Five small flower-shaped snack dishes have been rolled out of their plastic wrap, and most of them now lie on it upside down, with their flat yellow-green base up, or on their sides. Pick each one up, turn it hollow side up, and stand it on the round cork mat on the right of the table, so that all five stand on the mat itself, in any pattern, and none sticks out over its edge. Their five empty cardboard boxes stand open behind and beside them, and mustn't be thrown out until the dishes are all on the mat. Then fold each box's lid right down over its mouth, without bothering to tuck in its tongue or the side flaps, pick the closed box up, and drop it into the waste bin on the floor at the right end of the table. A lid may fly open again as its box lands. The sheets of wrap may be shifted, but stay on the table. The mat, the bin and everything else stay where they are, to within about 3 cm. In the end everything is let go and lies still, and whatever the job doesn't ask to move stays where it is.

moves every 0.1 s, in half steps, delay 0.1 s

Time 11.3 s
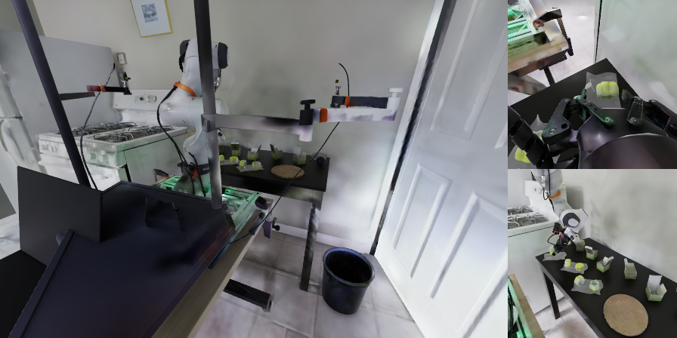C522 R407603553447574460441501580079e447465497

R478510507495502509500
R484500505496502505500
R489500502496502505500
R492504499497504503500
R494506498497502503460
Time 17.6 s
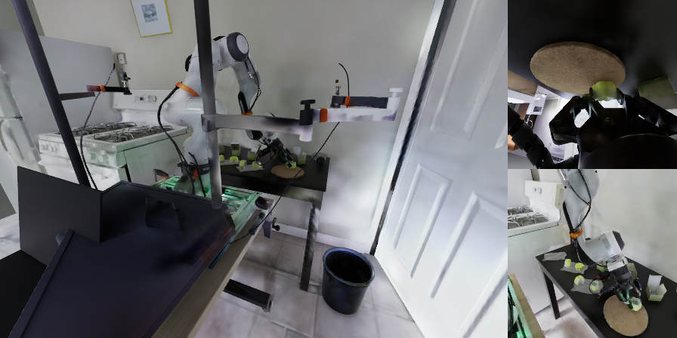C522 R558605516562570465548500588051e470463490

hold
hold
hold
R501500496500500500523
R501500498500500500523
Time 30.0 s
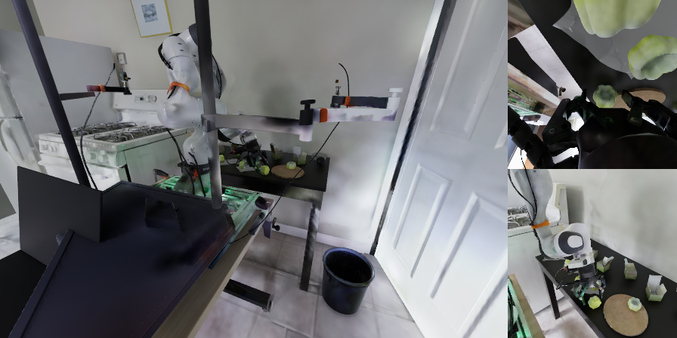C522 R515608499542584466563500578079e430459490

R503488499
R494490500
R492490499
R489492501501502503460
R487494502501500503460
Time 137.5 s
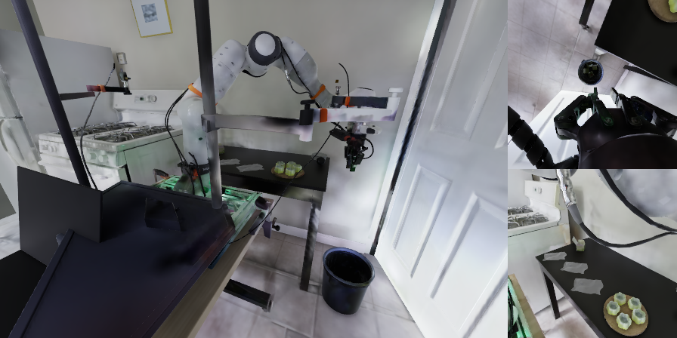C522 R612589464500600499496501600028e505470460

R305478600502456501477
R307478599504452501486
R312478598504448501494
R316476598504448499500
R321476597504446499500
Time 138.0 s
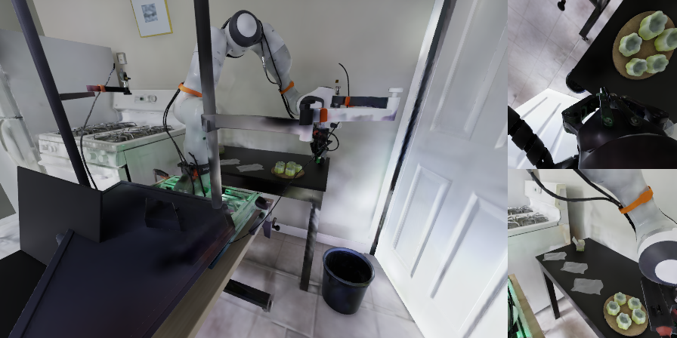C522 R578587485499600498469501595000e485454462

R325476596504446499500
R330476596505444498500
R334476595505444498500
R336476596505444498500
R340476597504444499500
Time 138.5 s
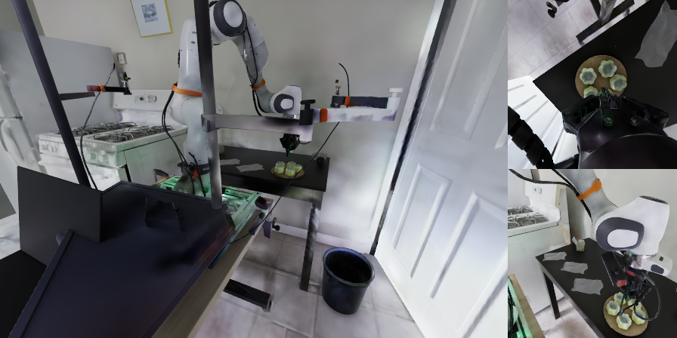C522 R545586506499600499438501579000e470445458

R342478598503444499500
R346478597503444499500
R347480600503444499500
R351480601503444499500
R352482604503444499500
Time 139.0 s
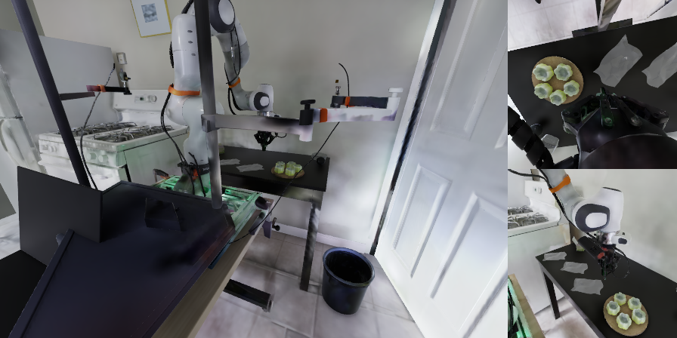C522 R512584526499600499415500552000e459442456

R354482604503444499500
R354484604503446499500
R355482609503446499500
R357482616502446501500
R359484621500448500500
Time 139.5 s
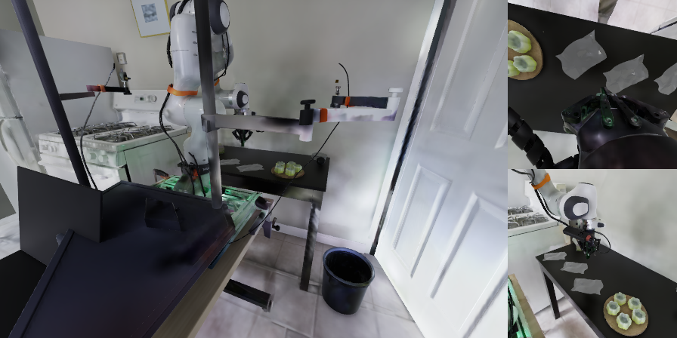C522 R480582544501600500402500519000e452441458

R358490625497448501500
R355494626495450502500
R353496627495452502500
R352498629493454502500
R351500631493458502500
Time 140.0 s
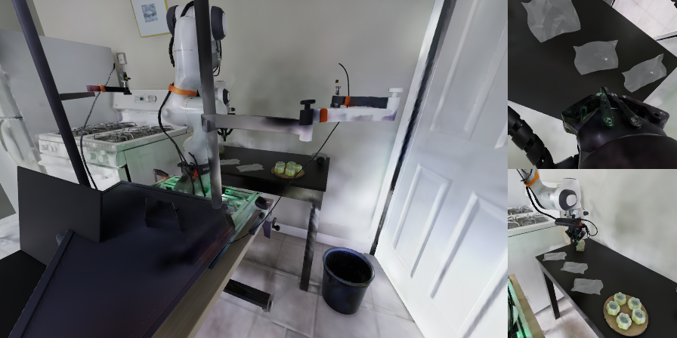C522 R450579564501600503401501487000e448444467

R351500633493462502500
R363502626493472502500
R377502618493480502500
R410504596493490502500
R435504577494496500500
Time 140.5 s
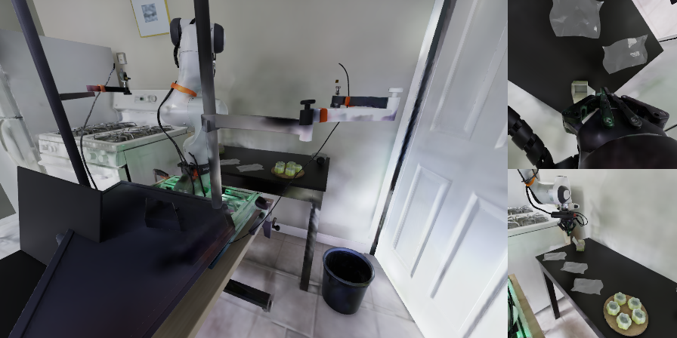C522 R421577583500600503406501465000e445451481

R468504555494500500500
R488504536494502500500
R500502525494502500500
R504500518494502500500
R503498516494502500500
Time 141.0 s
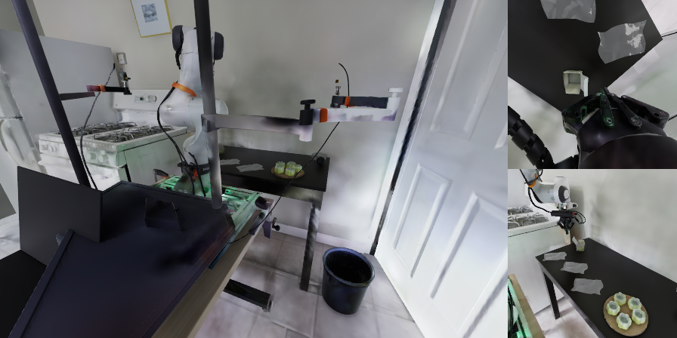C522 R415578589500600503407501463000e443455487

R504498514494502500500
R504498514
R501500511
R500502506
hold
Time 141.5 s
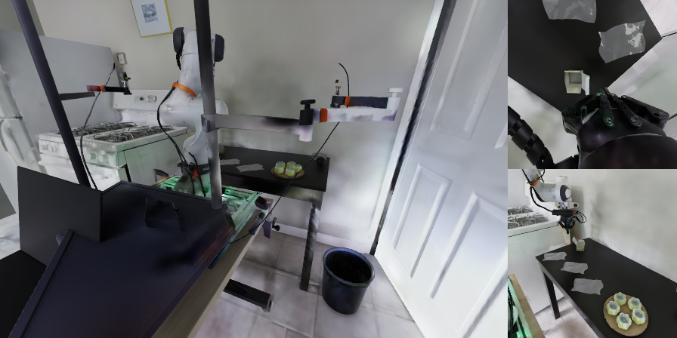C522 R415578591500600500407500464000e443457489

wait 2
R501496498
R501496498
R501496498
R501496496
R501498496
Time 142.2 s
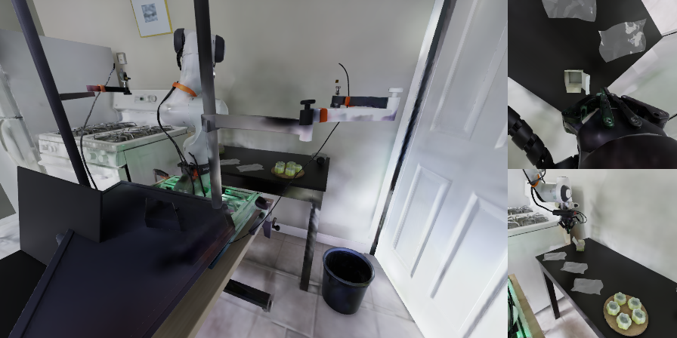C522 R415578592500600500407500464000e444457489

R499498496
R499498496
R499498496
R501498496
R501498496
R501498496
R501498496
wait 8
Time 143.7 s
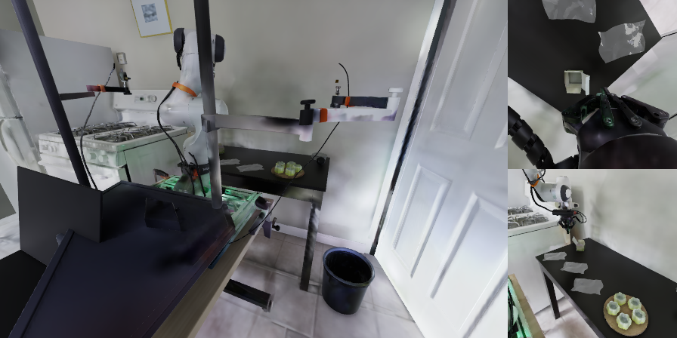C522 R416578591500600499407500464000e444457489

hold
R501518503
R501536503
R504562506
R506584513
R517582523
R528570529
R550540540
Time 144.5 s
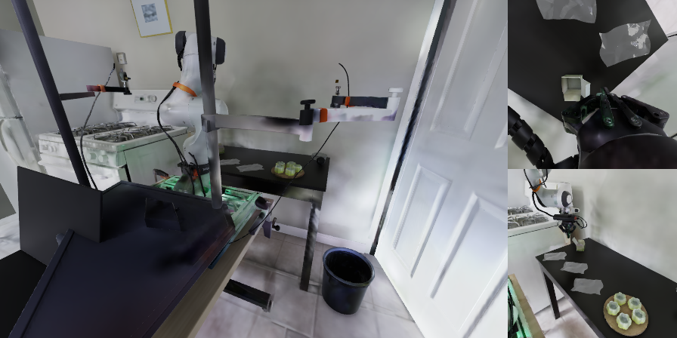C522 R417587589499600498406499465000e444459492

R566514548507498498500
R578502556507498498500
R585500561507496498500
R579524559504496499500
R572546554
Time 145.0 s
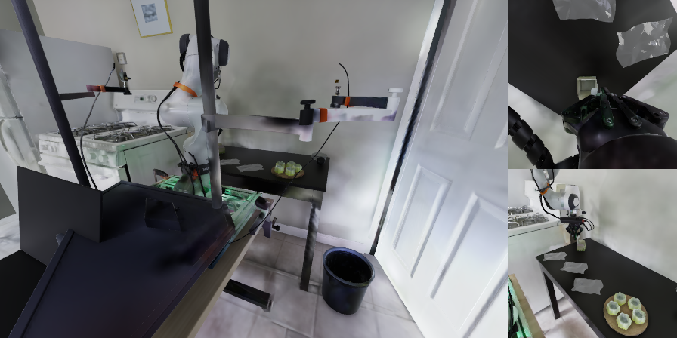C522 R431588593500600499406500467000e448461494

R548566546
R528576541
R510566539504494499500
R502554537504494499500
R501542534505494498500
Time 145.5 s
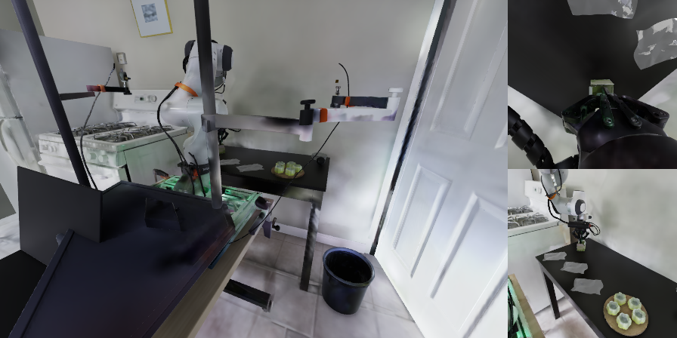C522 R439596596499600498406498467000e451466498

R502534532505496498500
R502526532505496498500
R502522530505496498500
R495506528505496498500
R490490524505496498500
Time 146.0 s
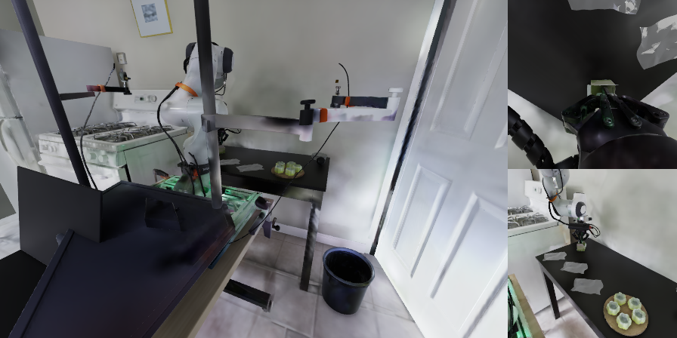C522 R439598596499600498406498466000e452467499

R488490523505496498540
R488492521505496498540
R492498518503496497540
R494502517503496497540
R495504515503496497540
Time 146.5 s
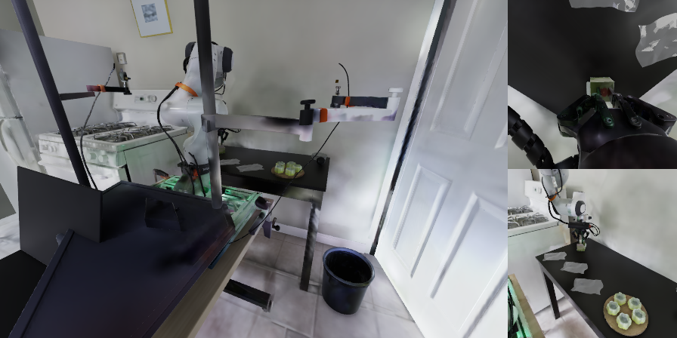C522 R438597597499600499406499466024e451467499

R497504516503498497540
R497504514503498497540
R500504513501498498540
R502520511501500498532
R503534510500500500523
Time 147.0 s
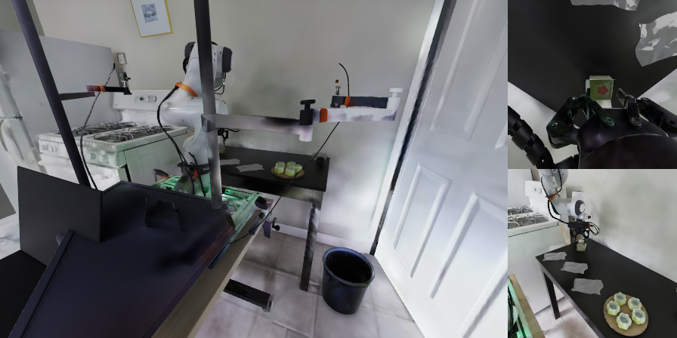C522 R437596598500600500407500464061e451467499

R502550505500502500515
R500560506500502500507
R500556506
R499546508
R499528508
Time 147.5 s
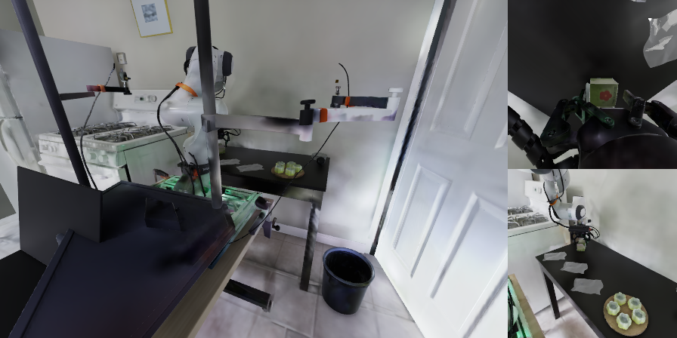C522 R437604598500600499407500464084e451471502

R499514508
R500506506
R501502504
R501502504502502501460
R501504503502502501460
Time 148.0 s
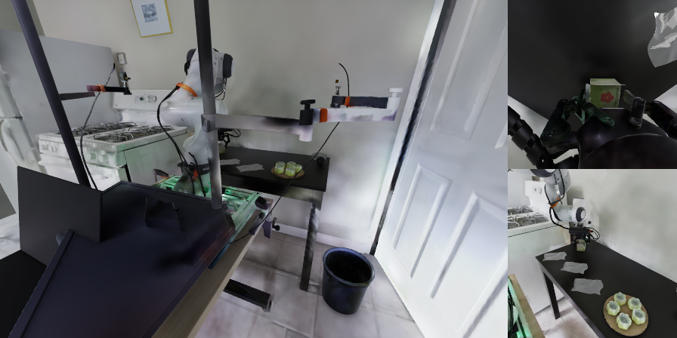C522 R437606599500600500407500464083e451472503

R502504501500500500460
R500504500500500500460
R500502500500500500460
R501504498500500500460
R501504498500500500460
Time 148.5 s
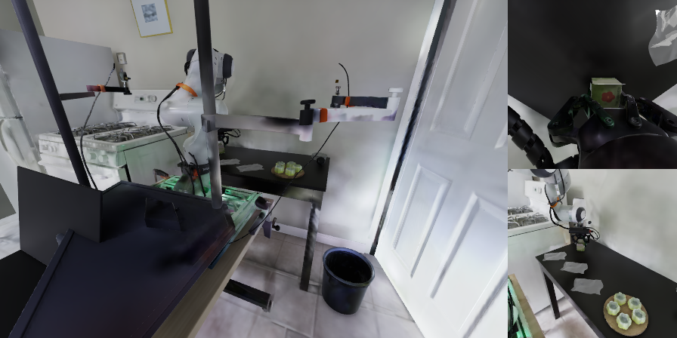C522 R437606600500600500406500465057e451472503

R501504498500500500460
R501504498
R501504498
R501504498
R501504498
R501504498
R501488498
R501472498
R515460488500502500490
R527448477500504500490
R562440449500510500490
R589436421497516501490
R618436390499520502490
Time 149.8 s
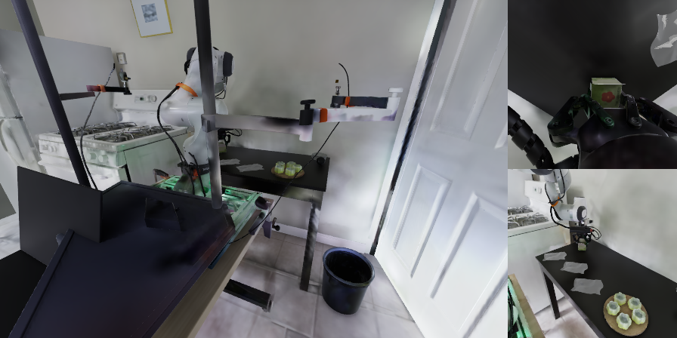C522 R442604599501600501406501467057e452470501

R633436370499524504490
R640440358501524504490
R639444353501524504490
R635448352501522504490
R631450353501522504490
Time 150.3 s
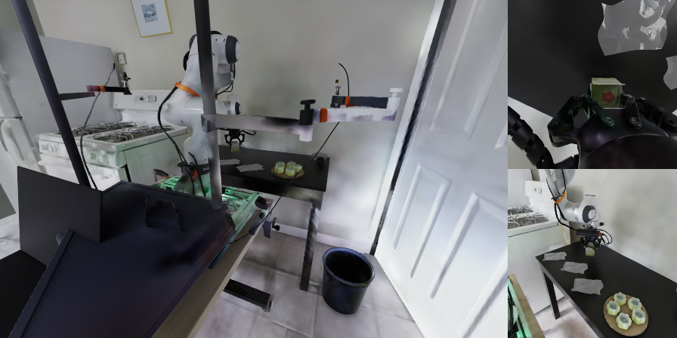C522 R468598582502600500402502481057e459460490

R630452356502522505490
R628454360502522505490
R629458365502522505490
R628460367503522503490
R627462370505522504490
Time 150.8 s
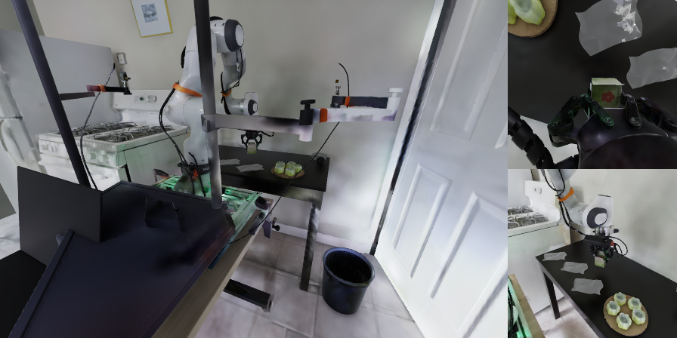C522 R500594556502600498400502500057e465451476

R626464372505522504490
R626464374505522504490
R626466379505522504490
R626468380505522504490
R624470384505522504490
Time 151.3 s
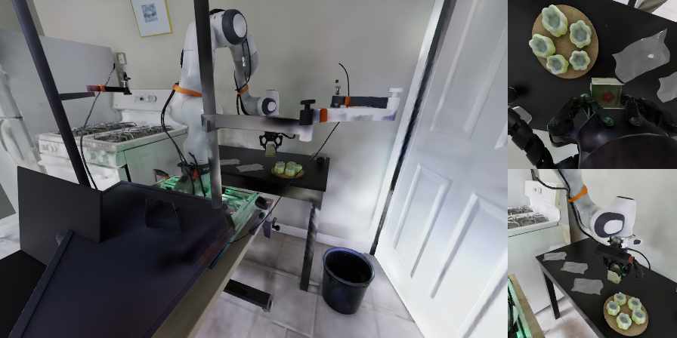C522 R529591533502600498401502516057e470448467

R626472387504522506490
R630472392504522506490
R633474396504520506490
R635480396504520508490
R636486399503520510490
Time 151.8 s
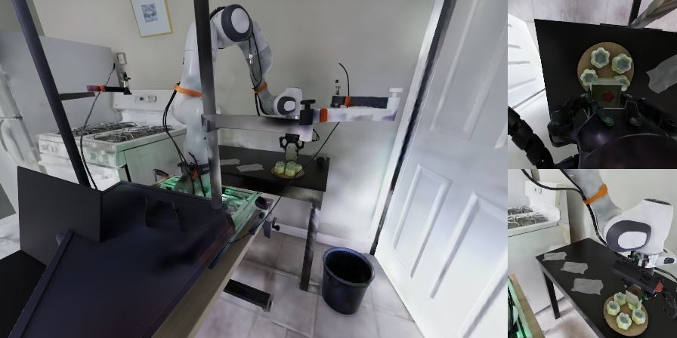C522 R557588509504600499406504533057e477449461

R639490402503522510490
R643492405503522510490
R644494406504520508490
R646496407504520508490
R648498409506520508490
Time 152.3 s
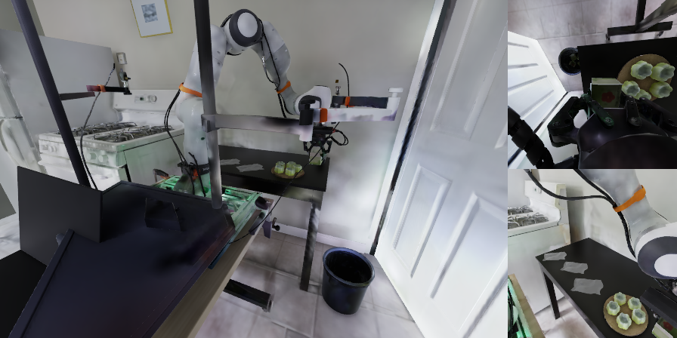C522 R585586486504600498412504548057e488455459

R649502410506518508490
R653502411508518509490
R655506412508516509490
R656506414508514507490
R644508425508510507490
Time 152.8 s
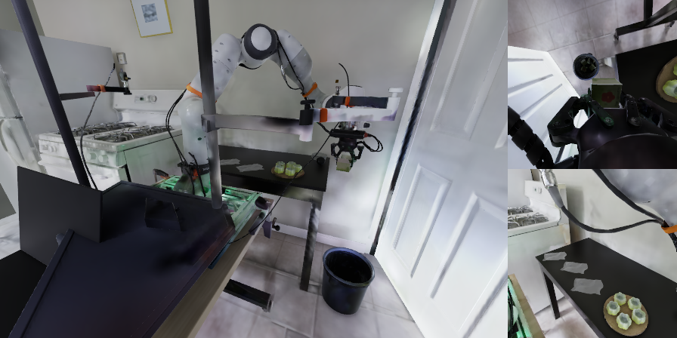C522 R609586466503600497420504559057e502465457

R630508437508506507490
R600506460511502506490
R577502480511498506490
R546496501511496506490
R527490514511496506490
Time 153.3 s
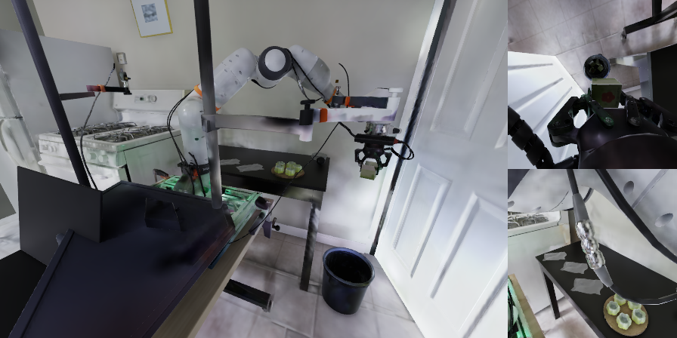C522 R631589450502600496424504565057e516483452

R512486521511496504522
R504484520511496504522
R499484516511496506522
R497484516511496506515
R498488512509496503507
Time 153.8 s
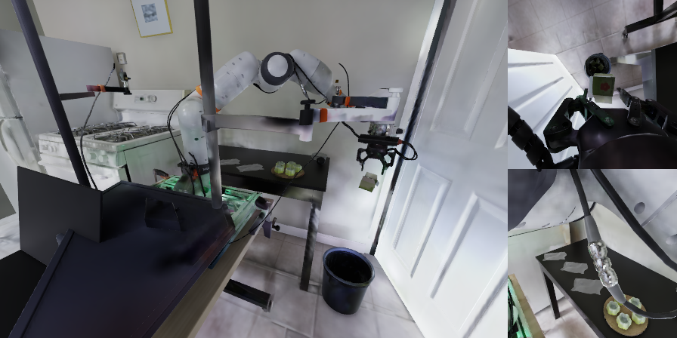C522 R634589450501600497423503564076e518487451

R497494508508498503500
R497500503
R497502503
hold
hold
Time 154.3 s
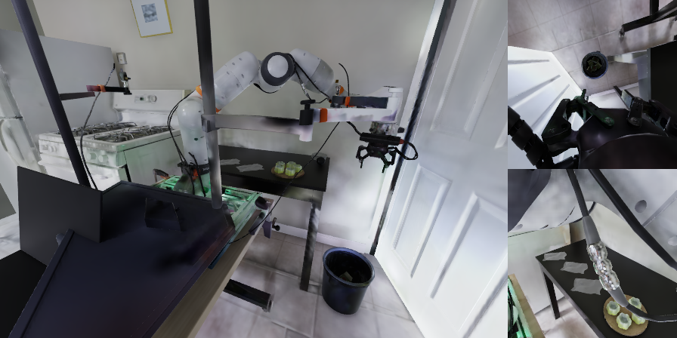C522 R634588451500600500423500563079e519488450

hold
hold
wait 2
R488482498500500500505
R476464496500500500505
R449428495
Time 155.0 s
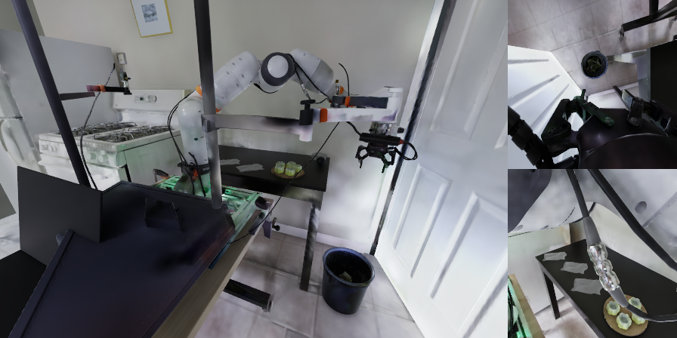C522 R634588452500600501423499563080e519488450

R422396492
R410394490
R408404492
R420440492
R436472489494500504500
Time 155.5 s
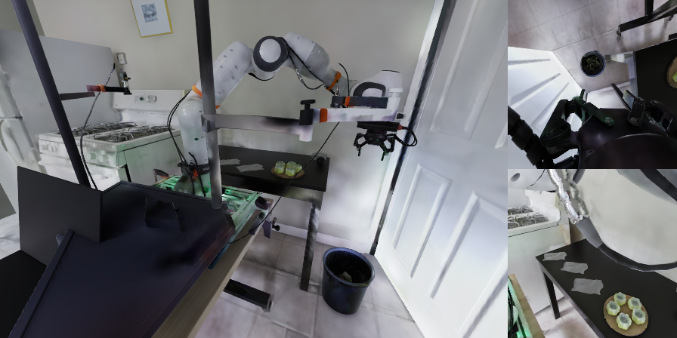C522 R629573452501600503423499564084e512475450

R451494488492498504500
R462502487493498502500
R470502488493498502500
R474498489494498500500
R478496490
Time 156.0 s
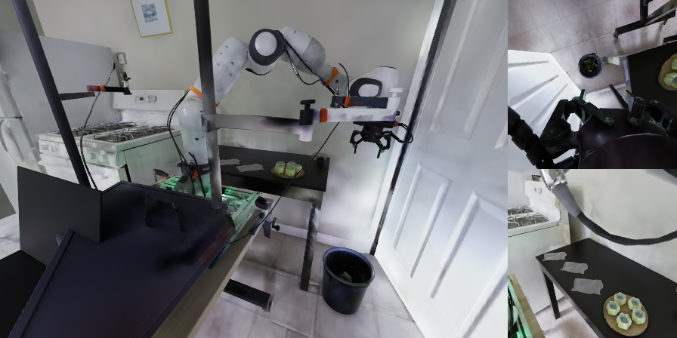C522 R624571452500600502423498563084e509471450

R483500494
R487506495
R493510496
R499510497
R503506499
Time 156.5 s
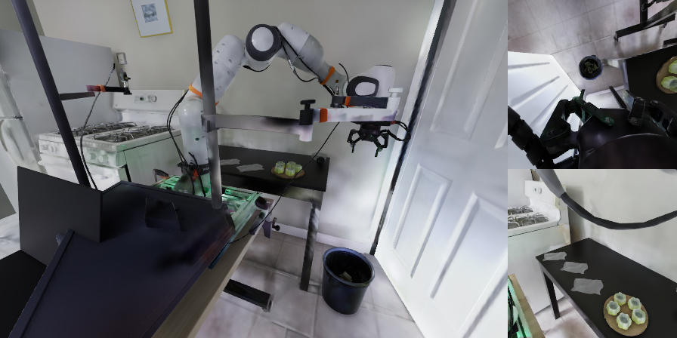C522 R621570451500600501422500563084e506468450

R506502500
R506500502
R506500502
R506500502
R506500502
R506500500
R506500500
R506500500
R506500500
R504500499
R504502499
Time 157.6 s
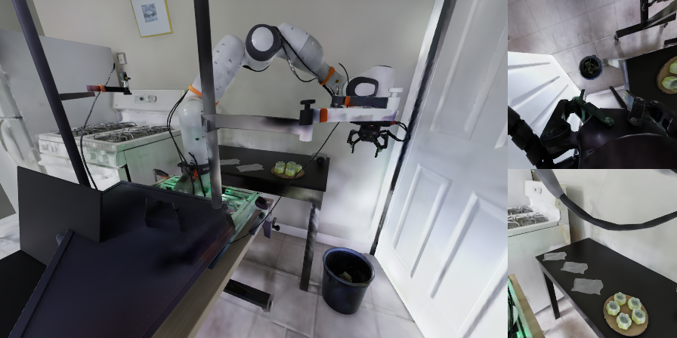C522 R621570451500600501422500563084e506468450

R502504501
R502504501
hold
hold
hold
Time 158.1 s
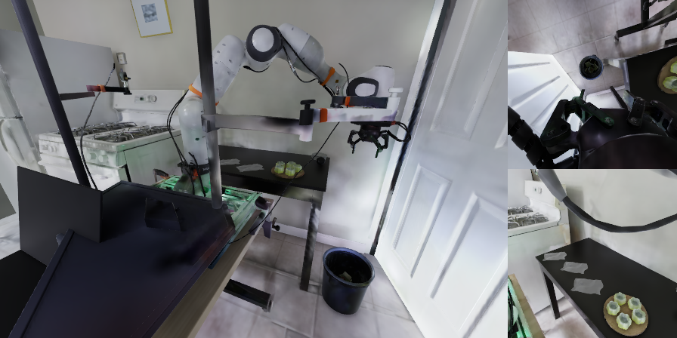C522 R622570451500600500422500563084e507468450

hold
hold
hold
hold
R496500499
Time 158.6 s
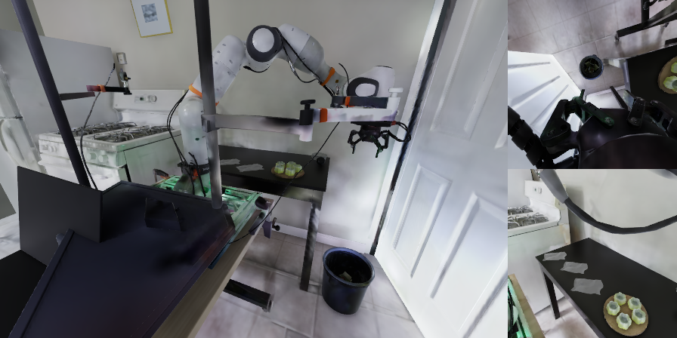C522 R622571451500600500422500563084e507469450

R496500499
hold
hold
hold
hold
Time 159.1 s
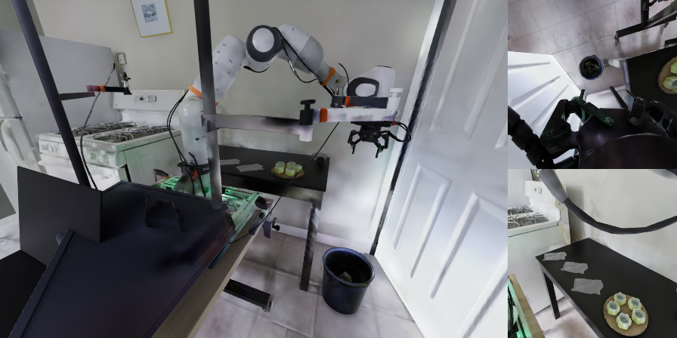C522 R622571451500600500422500563084e507469450

hold
hold
hold
hold
hold
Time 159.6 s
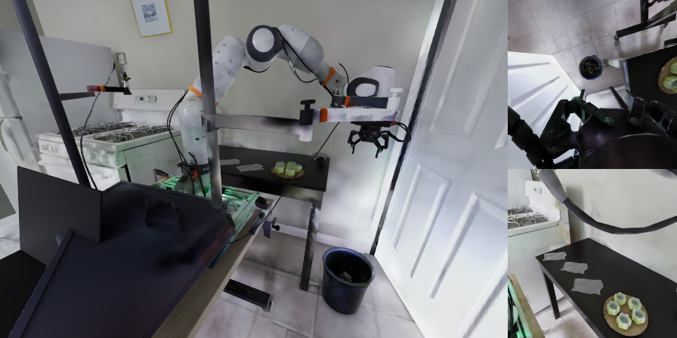C522 R622571450500600500422500563084e507469450

done
